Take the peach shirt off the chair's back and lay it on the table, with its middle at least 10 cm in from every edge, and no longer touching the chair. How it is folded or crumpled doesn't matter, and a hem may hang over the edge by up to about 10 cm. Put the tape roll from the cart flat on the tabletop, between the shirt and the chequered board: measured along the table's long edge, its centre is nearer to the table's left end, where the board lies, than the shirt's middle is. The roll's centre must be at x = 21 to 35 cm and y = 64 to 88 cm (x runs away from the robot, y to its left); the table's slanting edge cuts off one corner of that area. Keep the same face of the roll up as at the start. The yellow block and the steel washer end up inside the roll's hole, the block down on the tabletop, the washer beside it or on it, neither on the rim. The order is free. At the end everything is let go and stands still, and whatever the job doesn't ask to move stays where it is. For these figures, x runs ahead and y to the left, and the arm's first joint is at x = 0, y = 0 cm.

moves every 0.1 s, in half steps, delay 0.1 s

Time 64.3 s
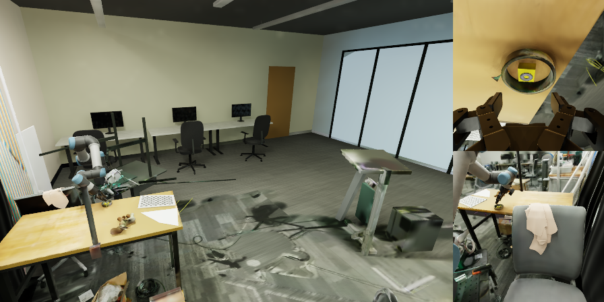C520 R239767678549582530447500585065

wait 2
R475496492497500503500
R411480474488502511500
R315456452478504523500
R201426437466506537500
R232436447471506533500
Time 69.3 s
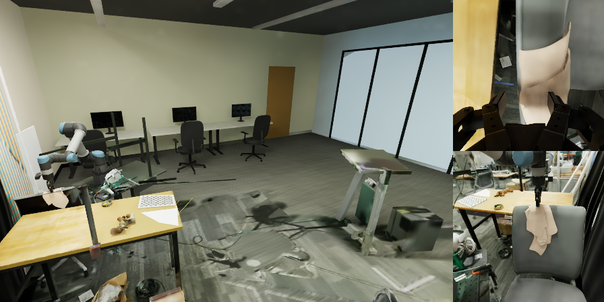C520 R128746679500600500451500587052

R500492497500500500479
R500492497500500500481
R500492497500500500480
R500494497500500500482
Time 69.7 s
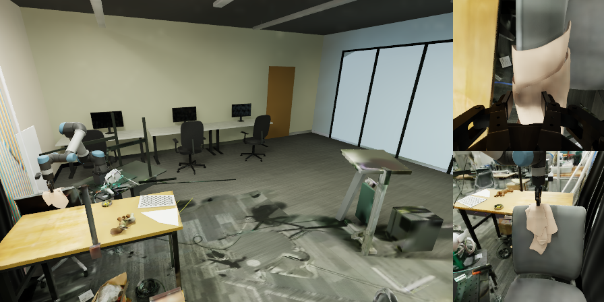C520 R128746679500600500451500587036

R500496497500500500486
R500496497500500500487
R501498498500500500487
R501500498500500500487
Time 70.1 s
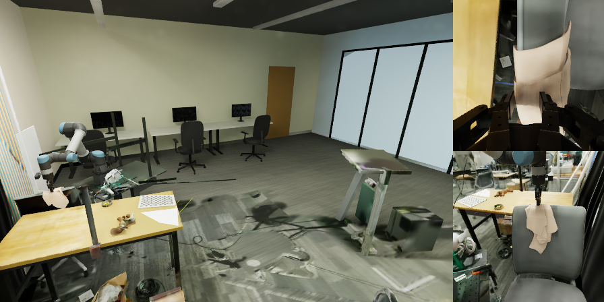C520 R128745679500600500451500587033

R500500500
hold
hold
hold
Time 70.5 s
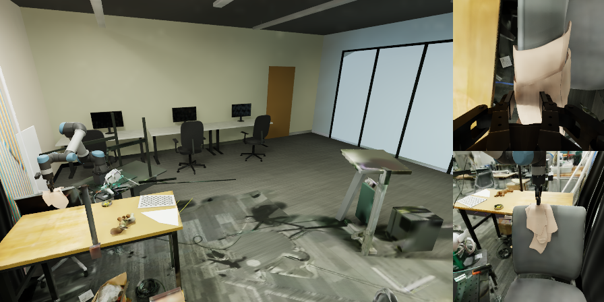C520 R128745678500600500451500587032

R501496498
R503490497
R501478496
R502468494
R504458495
R504462495
R503470497
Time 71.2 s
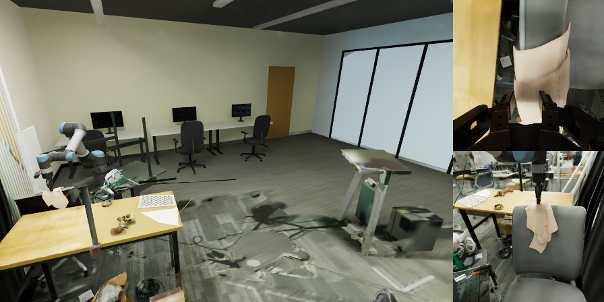C520 R128742678500600500452500587032

R503480497
R503488500
R503492500
R503494500
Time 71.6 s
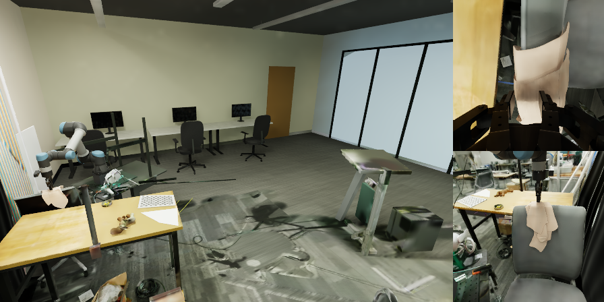C520 R128740678500600500452500587032

R501496498
hold
hold
hold
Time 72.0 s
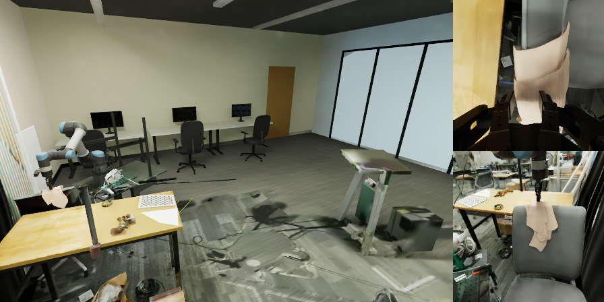C520 R128739678500600500452500587032

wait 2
R503486490498500499490
R514444465493500496490
R530382431484500491490
R546310400475500486490
R558246383467500483490
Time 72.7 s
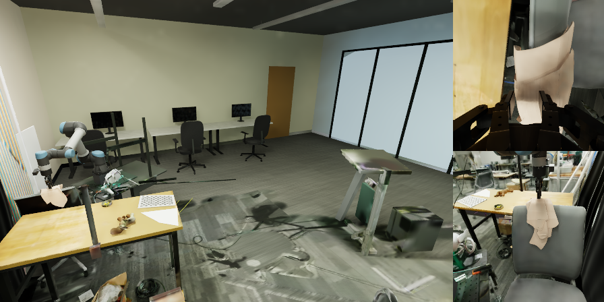C520 R130733674502600497452503587032

R549284405473500485490
R553258414470500482490
R551254431470500482490
R540304450476500488490
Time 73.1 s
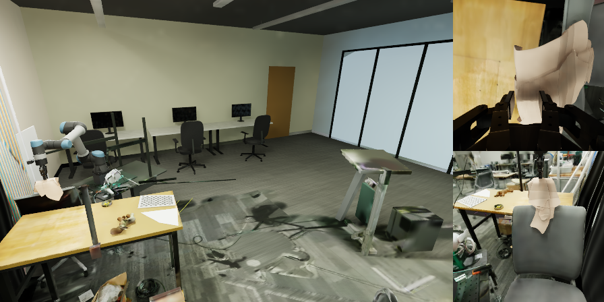C520 R136706661508599485452517586032

R537310463476500488490
R528350477482500490490
R520394486488500492490
R512432492491500495490
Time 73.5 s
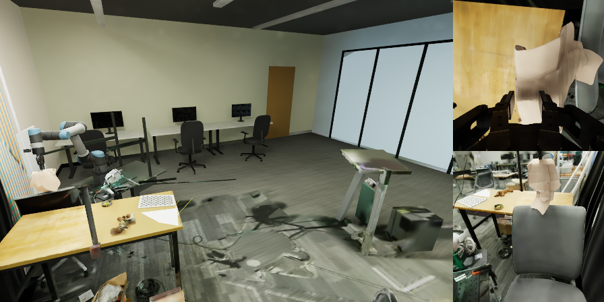C520 R140683656513596476453528584032

R507464495
R504482498
R503492500
R502496501
